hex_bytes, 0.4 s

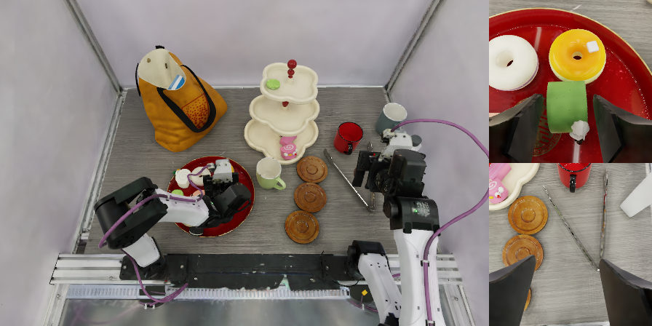R 335 727 387, 8 57 82, 100 0 -9, 71. L -92 917 446, -10 44 89, 99 1 11, 57. Camera 961, -2 87 50, 100 2 0

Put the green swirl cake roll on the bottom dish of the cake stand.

8008008008008008002A280C8077FF800800800566
